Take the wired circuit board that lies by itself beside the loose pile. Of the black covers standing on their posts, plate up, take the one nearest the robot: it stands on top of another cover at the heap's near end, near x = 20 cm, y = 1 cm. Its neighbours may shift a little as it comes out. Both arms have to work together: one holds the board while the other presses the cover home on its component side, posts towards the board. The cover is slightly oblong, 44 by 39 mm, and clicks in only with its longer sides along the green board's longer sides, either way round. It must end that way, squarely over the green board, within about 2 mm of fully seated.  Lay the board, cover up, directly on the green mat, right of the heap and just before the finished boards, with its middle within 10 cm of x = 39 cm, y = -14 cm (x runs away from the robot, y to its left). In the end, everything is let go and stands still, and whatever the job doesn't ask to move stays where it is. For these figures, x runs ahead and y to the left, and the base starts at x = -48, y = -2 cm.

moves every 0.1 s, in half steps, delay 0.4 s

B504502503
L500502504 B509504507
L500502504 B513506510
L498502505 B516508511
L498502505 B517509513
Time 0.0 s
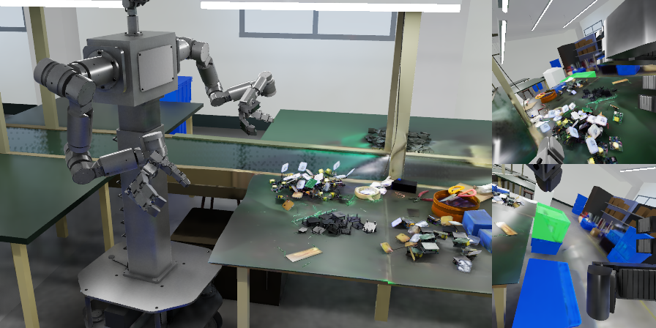C520 R446653595587538469543472586124e366651644 L520650792586538466464498407129e463636854 E500550

L500502504 B518509513
B518509514
B518509514
B518509514
B517510514
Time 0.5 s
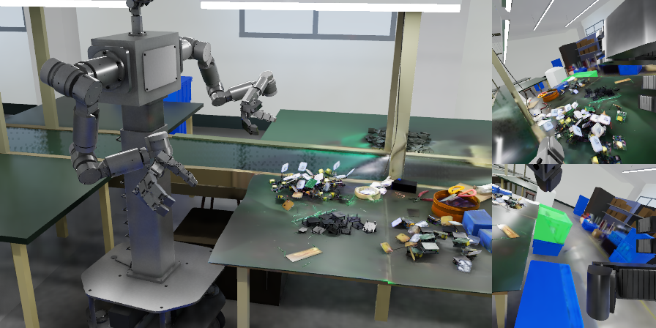C520 R454653596588538471541472587124e371651644 L523650795587538468467498406129e465636856 E500550

B517510514
B517510513
B518509513
B518509514
B518509514
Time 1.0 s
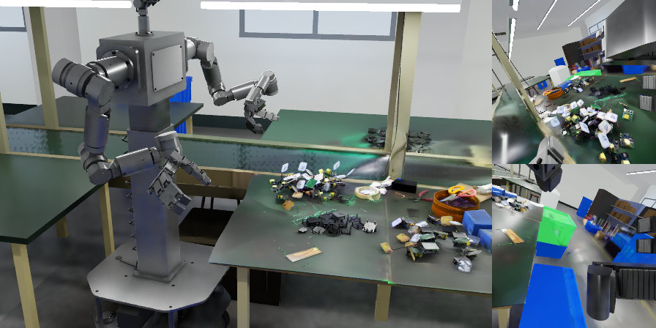C520 R464653598589538474538472588124e380651643 L527650800588538471470498405129e467636858 E500550

B518509514
B518509514
B518509513
B518509514
B518509514
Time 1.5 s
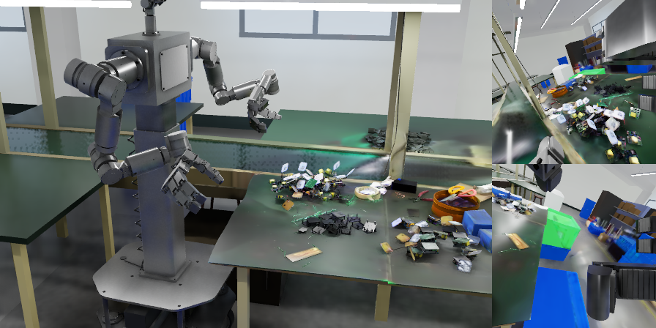C520 R474653601589538477535472590124e389651643 L531650804589538474473498404129e468636861 E500550

B517509514
B517509514
B517509514
B518509513
B518509513
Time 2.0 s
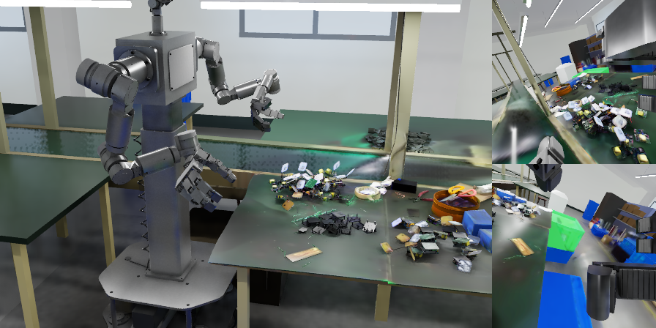C520 R484653604590538480532472591124e398651643 L534650809589538477476498403129e470636864 E500550

B518509513
B518510514
B518510514
B518510514
B518509514
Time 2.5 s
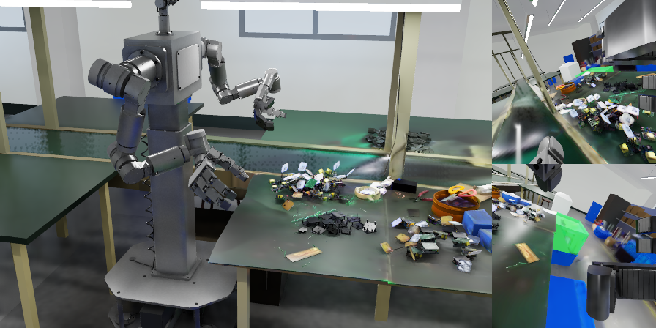C520 R494653607591538483529472592124e406651644 L537650814590538480479498402129e472636866 E500550

B518509513
B518509513
B518509514
B513507510
B509505507
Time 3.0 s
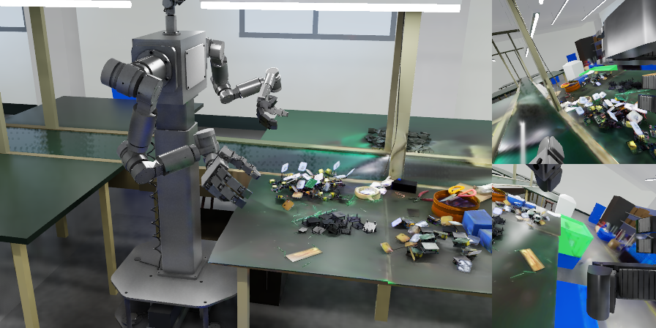C520 R504653611591538486526472592124e415651645 L541650819591538483482498402129e473636869 E500550

B505503504
hold
hold
hold
R500512500e500514500 L500514500e498514500
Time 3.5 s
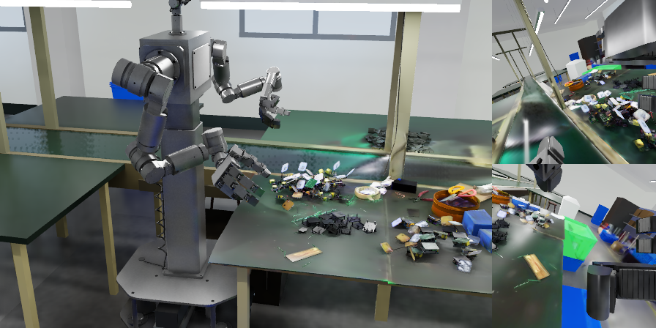C520 R511653614592538488524472593124e421651646 L543650822591538485484498401129e474636871 E500550

R500526500e500528500 L498528500e498528500
R500536500e500536500 L498536500e500536500
R500536500e500536500 L500536500e500536500
R500536500e500536500 L500536500e500536500
R500536500e500534500 L500536500e500536500
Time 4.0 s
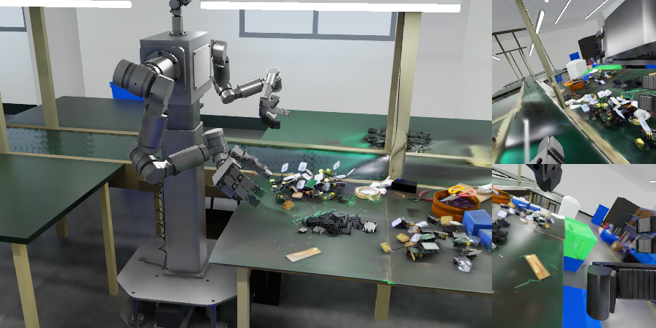C520 R511655614592538488524472593124e422653646 L543653822591538485485498401129e474639871 E500550

R500536500e500534500 L500536500e500536500
R500536500e500536500 L500536500e500536500
R500536500e500536500 L500536500e500536500
R500524500e500524500 L500522500e500524500
R500510500e500512500 L500510500e500510500
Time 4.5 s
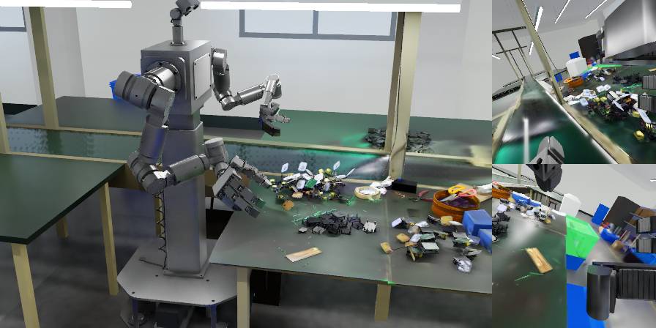C520 R511664614592538488524472593124e422662646 L543661823591538485485498401129e474647871 E500550

R500504500e500506500 L500506500e500506500
R500506500e500508500 L500506500e500508502
R500506500e500510500 L500506500e500508502
R500506500e500512502 L500506500e502510502
R500508500e500510500 L500506500e500510502
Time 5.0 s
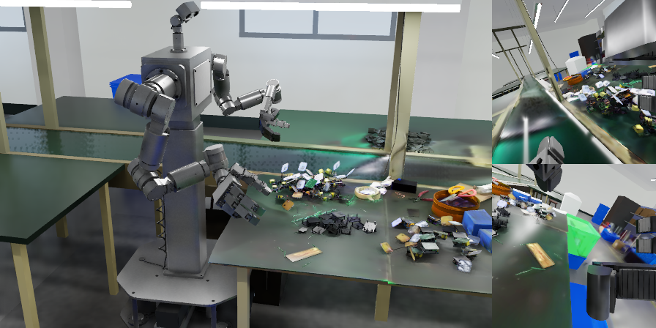C520 R511668614592538488524472593124e422667646 L543666823591538485485499401129e474652871 E500550

R500506500e500508500 L500504500e500506502
R500506500e500510502 L502506500e502508502
R500506500e500512502 L500506500e502510502
R500506500e500508500 L500506500e500508500
R500504500e500506500 L500506500e500506500
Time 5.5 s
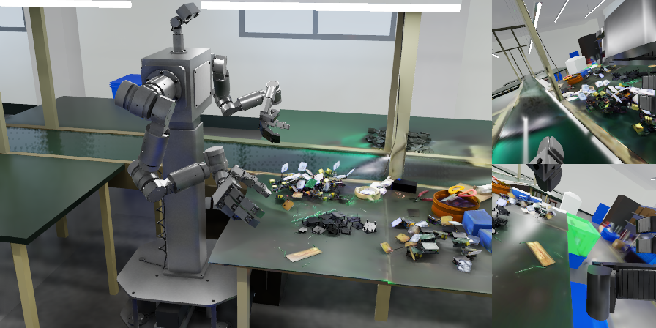C520 R511670614592538488524472593124e422668646 L543667823591538485485498401129e474653871 E500550

R500506500e500508500 L500506500e500508502
R500506500e500510500 L500506500e500508502
R500506500e500512502 L500506500e501510504
R500506500e500510502 L500506500e500508502
R500506500e500508500 L500504500e500506500
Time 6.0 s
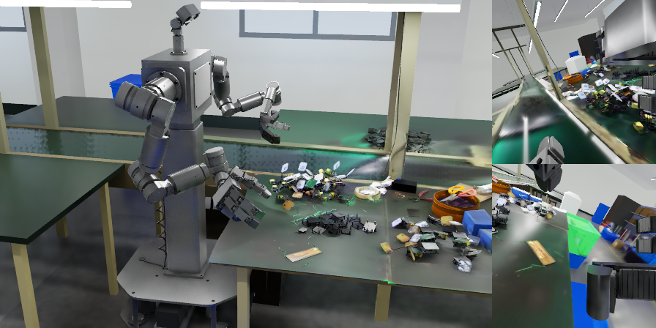C520 R511671614592538488524472593124e422669646 L543669823591538486485499401129e474654871 E500550

R500506500e500510500 L500506500e500508502
R500506500e500512500 L500506500e500510502
R500506500e500508500 L500506498e500508500
Re500504502 Le500504500
Re500504502 Le500502500
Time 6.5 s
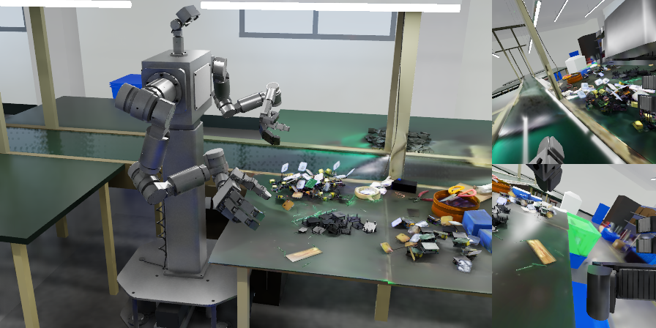C520 R511673614591539488524472593124e422670646 L543670823591538485485498401129e474655871 E500550

Re500504500 Le500502502
Re500504500 Le500502502
Re500504500 Le500502500
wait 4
R505504515496494503500
R509510531493488505500
R517516556485480510500
R524522575480474515500e484498517
R529526593477466518500e482498517
R534530608475460520500
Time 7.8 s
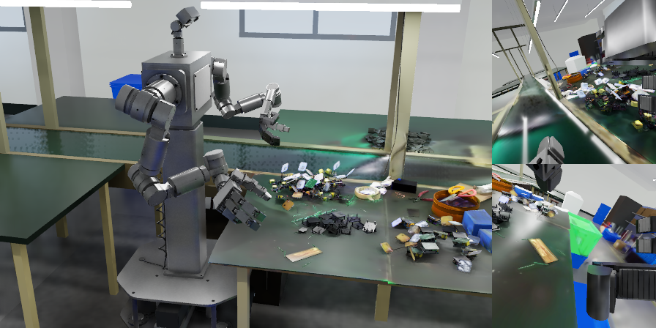C520 R512674616591540490521474594124e421671646 L543671823591539485485498401129e474656871 E500550

R537532616471456523495
R537532618471456523495
R535532618471458521500e496498515
R537532618471458521500e495496519
R537530618471456521500
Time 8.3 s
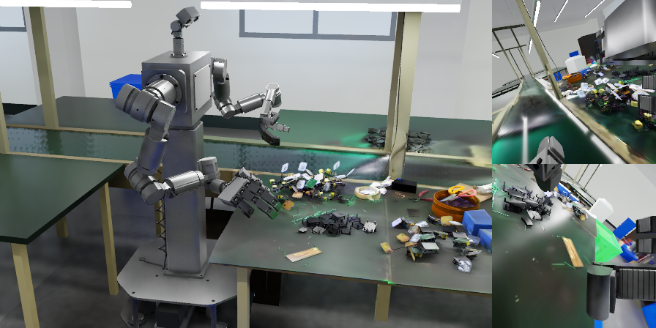C520 R521681642583556509491498600118e419671648 L543671823591539485485498401129e474656871 E500550

R535532618471456521500
R535534618471456523496
R537532618473458523500e510496523
R537530616473458521500e509492533
R536530612473458521500
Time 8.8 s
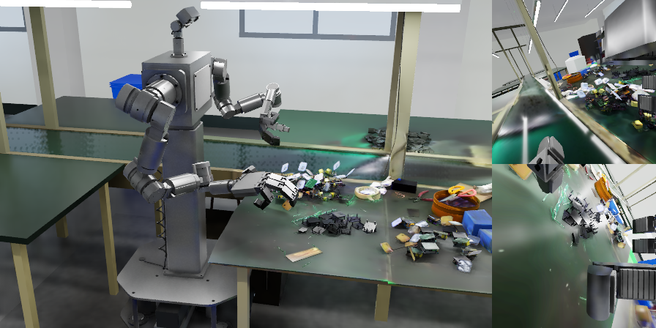C520 R530690674563575520451518585117e420670650 L543671823591539485485498401129e474656871 E500550

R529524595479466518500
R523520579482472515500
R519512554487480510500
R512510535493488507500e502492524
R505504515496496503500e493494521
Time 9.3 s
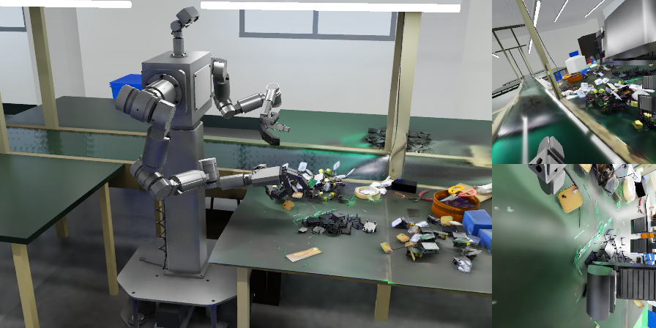C520 R539699704538591518419523554113e426669654 L543671823591538485485498401129e474656871 E500550

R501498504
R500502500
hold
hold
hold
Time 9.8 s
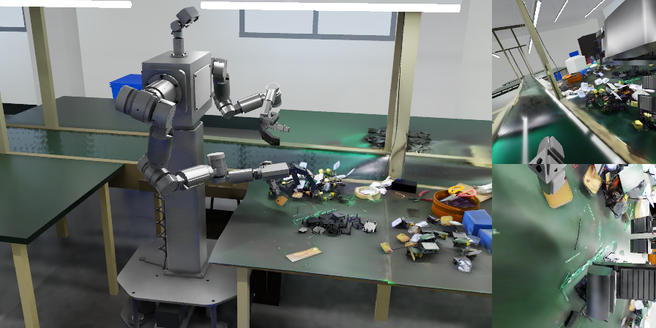C520 R543699712532593516413522545113e429668658 L543671823591538485485498401129e474656871 E500550

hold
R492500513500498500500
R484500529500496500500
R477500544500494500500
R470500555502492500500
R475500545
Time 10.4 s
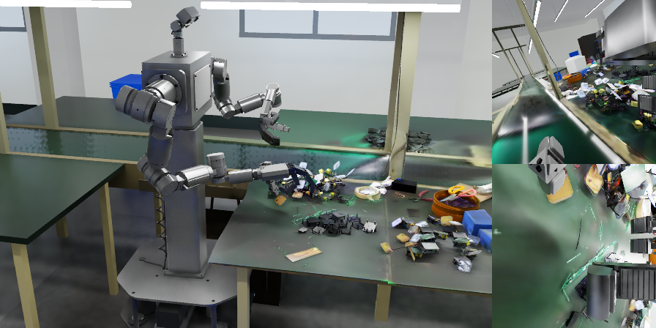C520 R542700713532594515413522545113e429668659 L543671823591538485485498401129e474656871 E500550

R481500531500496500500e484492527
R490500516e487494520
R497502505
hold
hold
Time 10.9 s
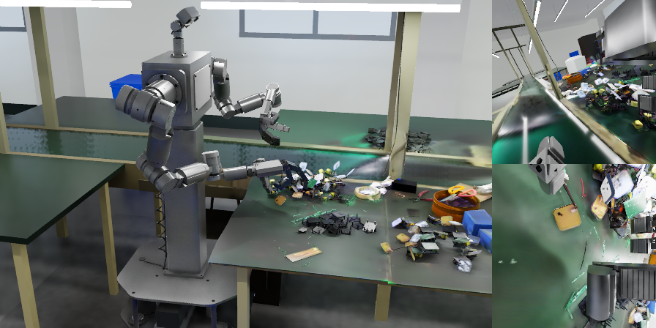C520 R536699724531593518411522540113e428667662 L543671823591538485485498401129e474656871 E500550

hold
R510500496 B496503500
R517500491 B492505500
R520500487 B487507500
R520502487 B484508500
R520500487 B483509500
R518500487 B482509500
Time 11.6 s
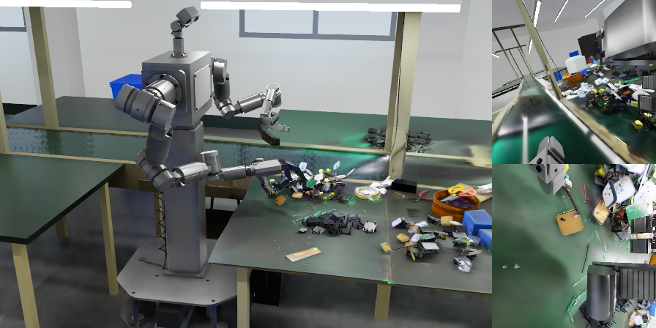C520 R536700724531594517411522539113e426666664 L543671823591538485485498401129e474656872 E500550

R511500492 B487507500
R504502499 B491505500
B495503500
hold
hold
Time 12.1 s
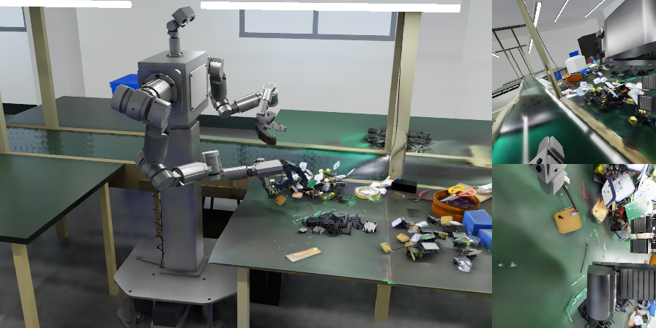C520 R536700724530594517411522539113e425666665 L538671826591538485485498401129e470656874 E500550

hold
hold
R499514494500502500461
R496528488500502500461
R496538488498500500496
R499542492498500500486
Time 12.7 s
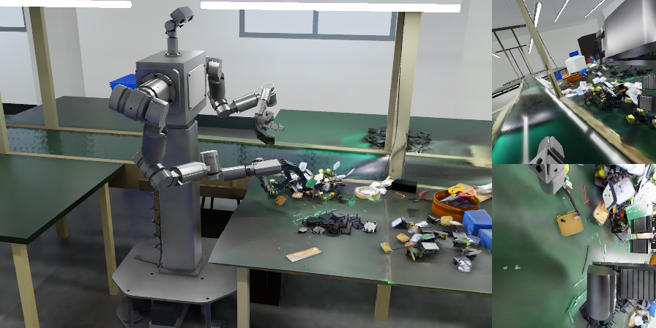C520 R535700725531594518411522539113e424666666 L537671826591538485485498401129e468656875 E500550

R501534496
R500530500
R502514500
hold
hold
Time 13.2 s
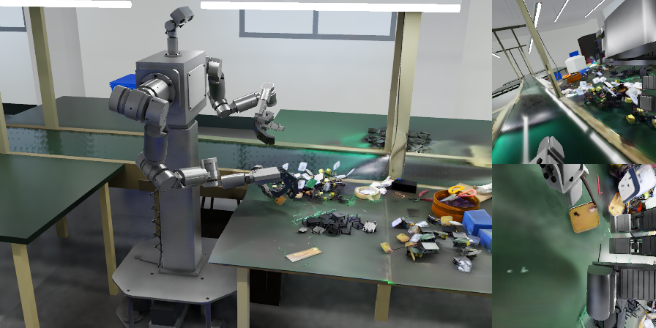C520 R534710723530594517411521540055e427666665 L537671826591538485485498401129e468656875 E500550

hold
hold
R500504500
R500506500
R502504500
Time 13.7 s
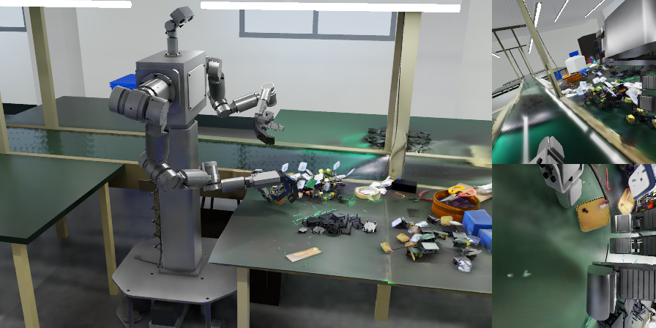C520 R534712723530594517411521540055e429666665 L537671826591538485485498401129e468656875 E500550

R502504500
R502504500
R500506500
R500506500
R502504500
R500500500
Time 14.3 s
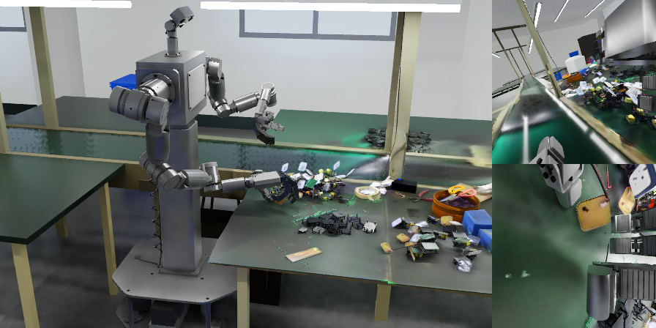C520 R535713723530594517411521540055e430666665 L537671826591538485485498401129e468656875 E500550

R500500500
hold
hold
R500500500500500500485
R500502500500500500485
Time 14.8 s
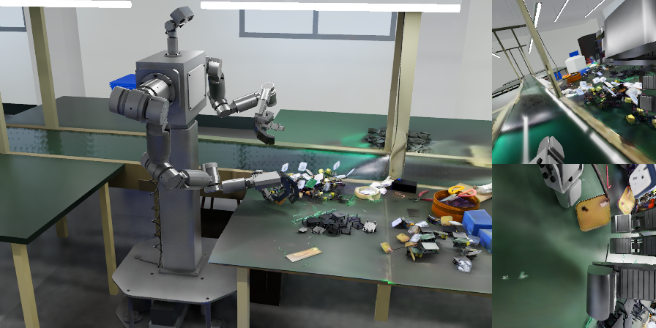C520 R535713723531594517411522540055e431665665 L537671826591538485485498401129e468656875 E500550

R500502500500500500490
R500502500500500500488
hold
hold
hold
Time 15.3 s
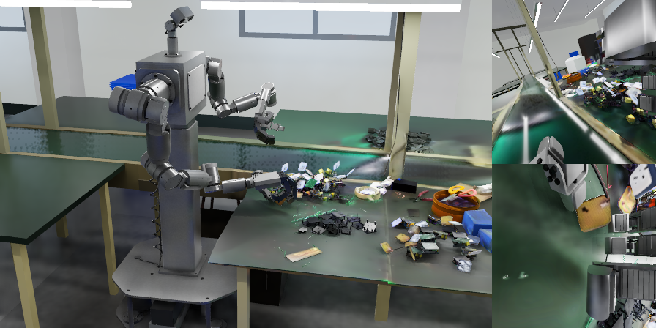C520 R535713723531594517411522540035e431665665 L537671826591538485485498401129e468656875 E500550

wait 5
R500484500
R500466500
R492466477502506500500
R486468452502510500500
R482482426502516500500
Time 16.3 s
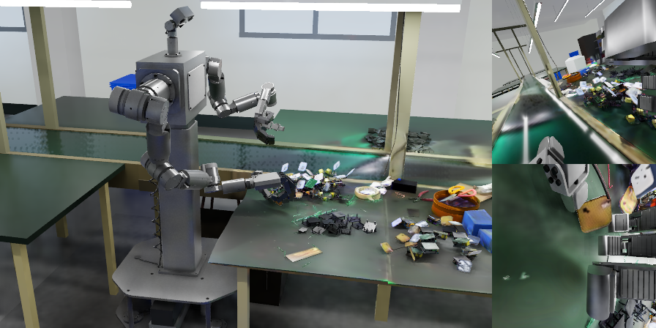C520 R535712723530594517411522540031e429666665 L537671826591538485485498401129e468656875 E500550

R478494412502520500500
R478500412502520498500
R481500418502518498500
R486502439500514500500e469502495
R490502461500510500500e478500501
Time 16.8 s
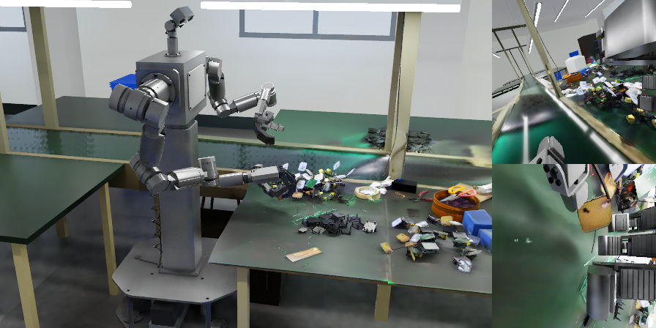C520 R533704709534593514416523550031e419668661 L537671827591538485485498401129e468656875 E500550

R496500485
hold
hold
hold
B503498496
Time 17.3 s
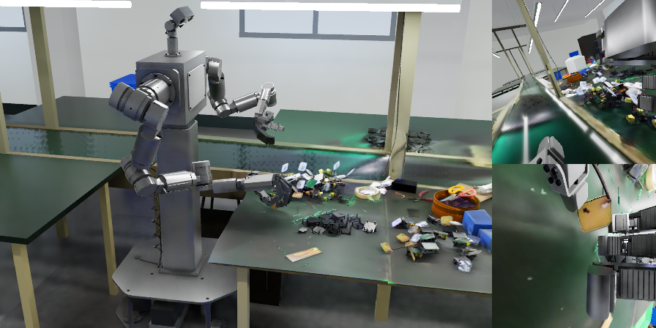C520 R529704695536593511423523559031e412669658 L537671827591538485485498401129e469656875 E500550

B507495492
B511492489
B514489487
B515487486
B515486485
B515486485
B515486485
B515486485
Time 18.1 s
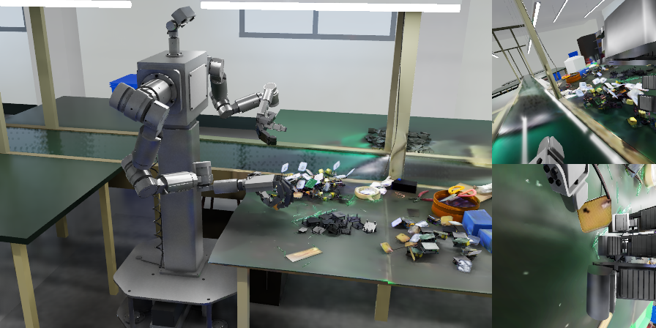C520 R531704691536593510424523560031e413669657 L541671823591538484483498401129e473656872 E500550

B515486485
B515486485
B515486485
B515486485
B515487485
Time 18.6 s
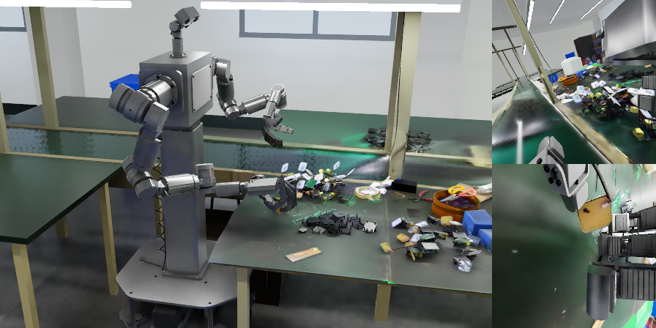C520 R534704683536593509426523563031e414669653 L548671814590538481480498402129e482656866 E500550

B515487486
B515487486
B515486486
B515486485
B515486485
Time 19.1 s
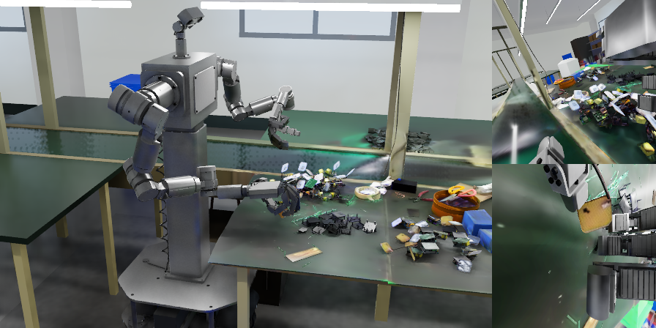C520 R536704674536593508428523566031e415669648 L555671805590538477476498403129e490656859 E500550

B515486485
B515486485
B515486485
B515486485
B515487485
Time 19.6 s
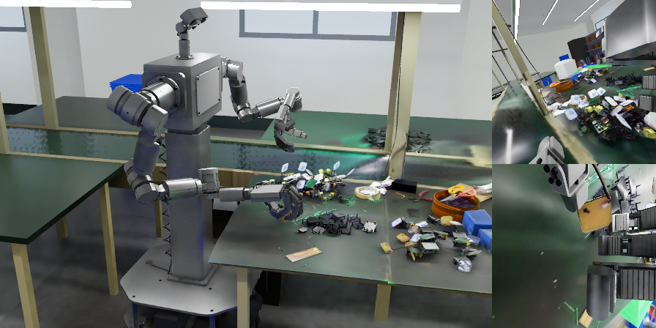C520 R537704666537593506430523568031e416669644 L561671796589538474473498404129e498656852 E500550

B515487485
B515487485
B515486485
B515486486
B515486486
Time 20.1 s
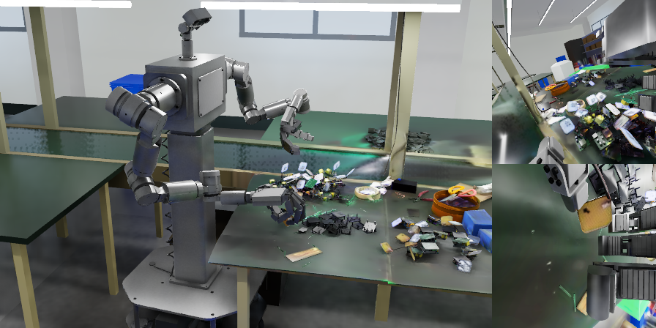C520 R539704658537593505433523571031e417669640 L567671787588538471470498405129e506656845 E500550

B515486485
B515487485
B512490489
B508493493
B505496496
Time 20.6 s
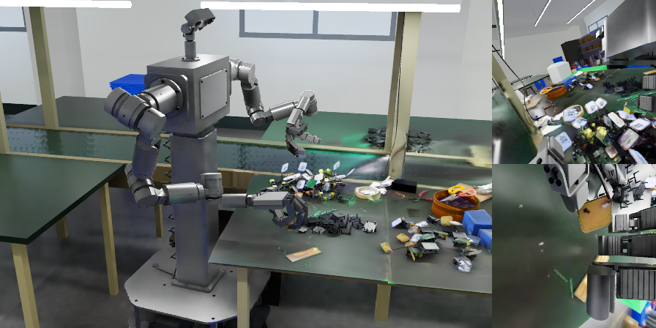C520 R540704649537593504435523573030e417669636 L572671777587538468466498406129e514656838 E500550

hold
hold
hold
hold
hold
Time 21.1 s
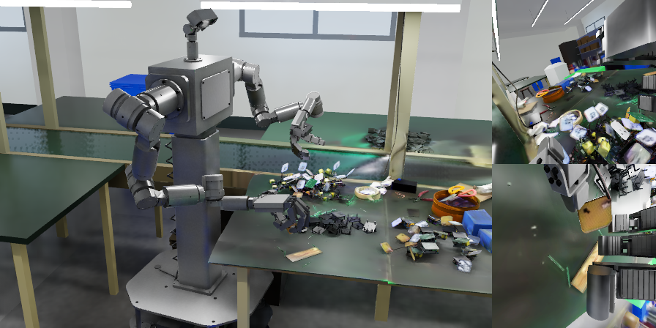C520 R541704645537593503437523574030e418669634 L575671772586538467465498406129e518656834 E500550

R499514498 L498502484500498504494
R497528499 L496500467501496508494
R499526498 L493500438501494513500e503498497
R501524497 L490500414501492519500e506500489
R500520500 L485502390501488525493
R500516500 L486502370502486527493
R500514500 L485504362501486530500
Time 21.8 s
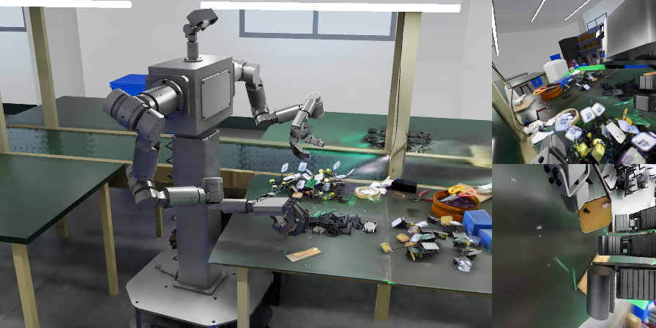C520 R540709645536593504436522574030e419669633 L574671764584545470468496405122e519658829 E500550

R500514500 L485506360501486530500
R500508500 L484510358501486530493
R502502499 L485512360501486530493
L485518362501486530500
L484524363503486529500
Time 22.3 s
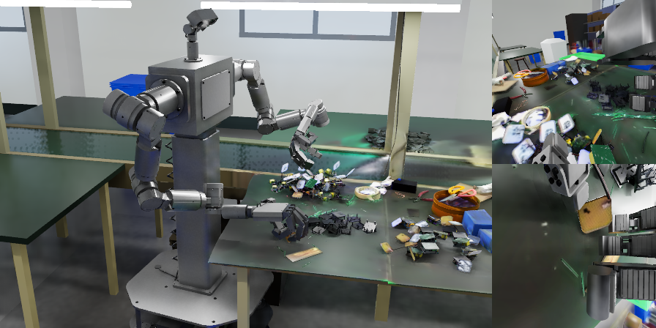C520 R540713645537593504437522574030e421669632 L570673732571567481481493402113e522661814 E500550

L482536365503486529494
L483544367501486530494
L485562388501488525500
L486576409502490521500
L491580450501494513500
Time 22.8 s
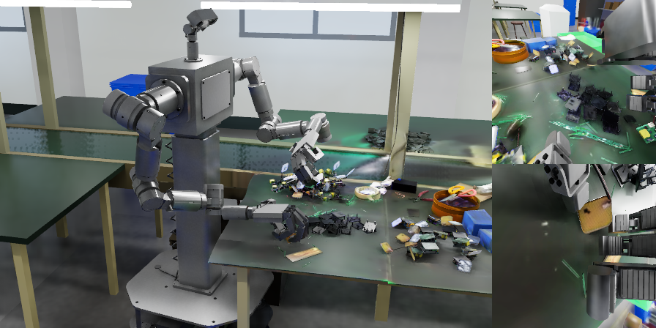C520 R540713645537593504437522574030e422669632 L566680695551585492498492400103e522661788 E500550

L497572482
L499554496
L499538498
L499518498
L498504501
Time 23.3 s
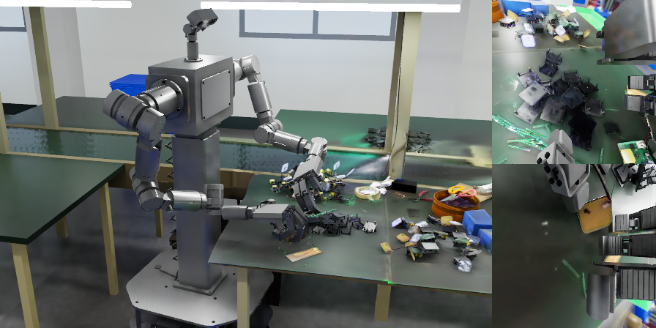C520 R540713645537593504437522574030e422669632 L563699676538592495506493400097e520658772 E500550

hold
hold
hold
hold
L508514499501500502472
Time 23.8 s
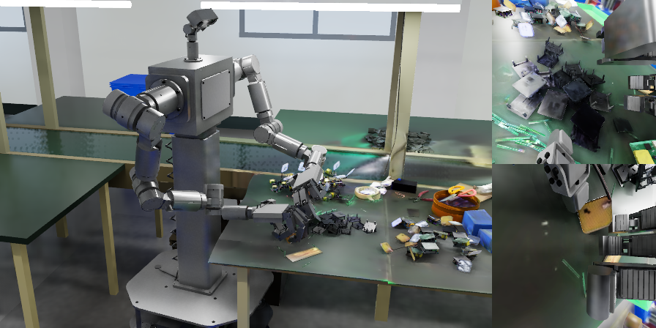C520 R540713645537593504437522574030e422669632 L563704676538592496506493400097e521657771 E500550

L515528501503500501472
L513526499
L504522500500500500495
L500520500500500500492
L500520500
L502510499
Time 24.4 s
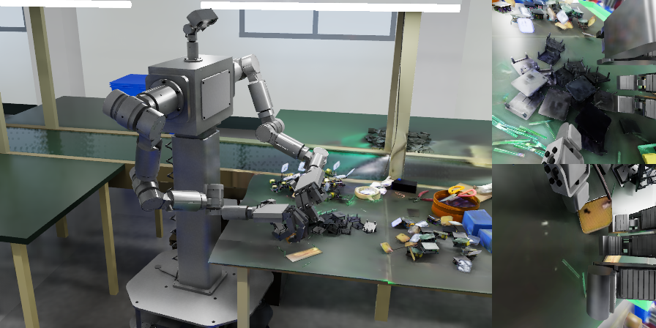C520 R540713645537593504437522574030e422669632 L565708676538593497506494400068e523656770 E500550

hold
hold
hold
hold
L501502497498500501494
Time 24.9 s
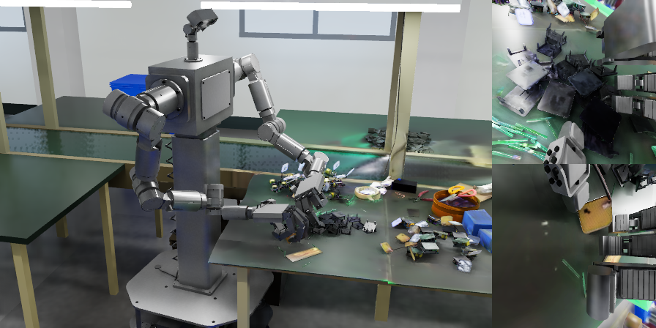C520 R540713645537593504437522574030e422669632 L565712676537593497506494400059e524655769 E500550

L502502493498500501494
L502502495500500500493
L501502497500500500495
L500502500500500500492
L500500500500500500494
L500502500500500500492
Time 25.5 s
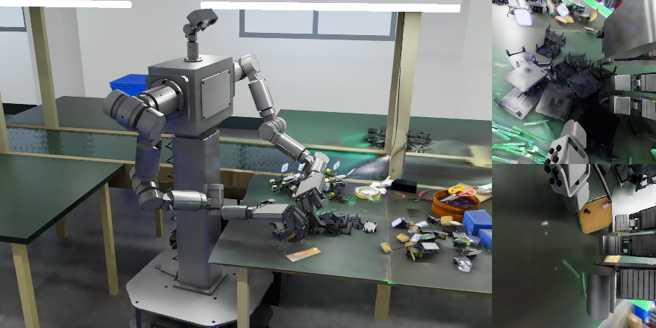C520 R540713645537593504437522574030e422669632 L565712675537593496506494400050e525654768 E500550

L500502500498500501494
hold
hold
hold
hold
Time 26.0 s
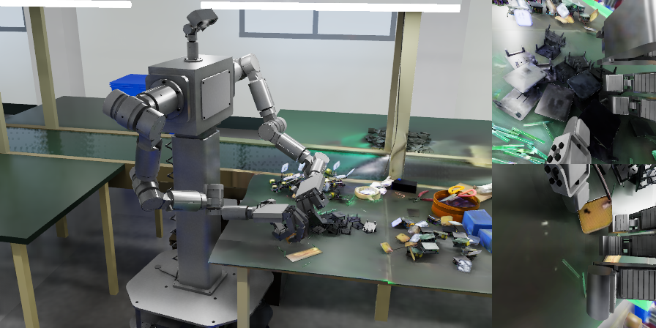C520 R540713645537593504437522574030e422669632 L566712675537593496506493400034e525654768 E500550

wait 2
L502486499
L500470500
L497454497499498503500
L492448495496494506500
L478458487485480517500
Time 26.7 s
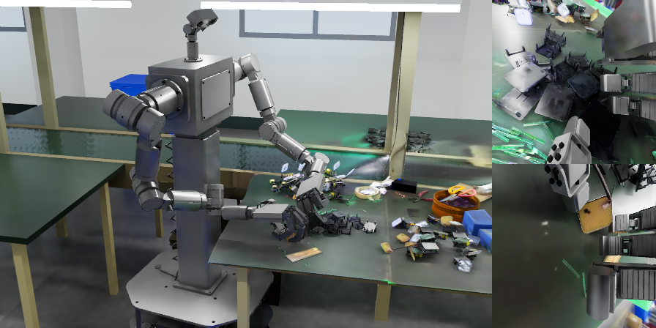C520 R540713645537593504437522574030e422669632 L566711675537593496506493400034e524655768 E500550

L464470480477468528500
L457484478474466534500
L459490477474466534500
L459496477474464534500
L461496477474464534500
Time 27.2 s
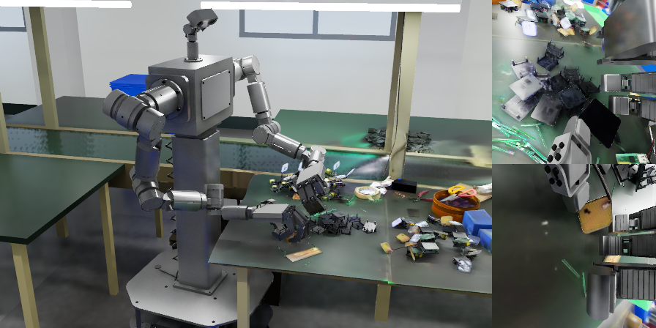C520 R540713645537593504437522574030e422669632 L562698672527596490521485403034e513659769 E500550

L459498477473466536500
L458498475472466534500
L461498477476466533500
L462500480478468532500
L473502485483478522500
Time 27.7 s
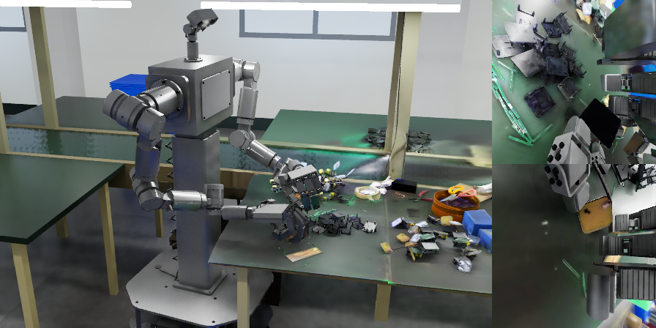C520 R540713645537593504437522574030e422669632 L552696666503596471556474421034e490661763 E500550

L481502490489486515500
L492498497495492508500
L497500499e498504507
Le504508509
hold
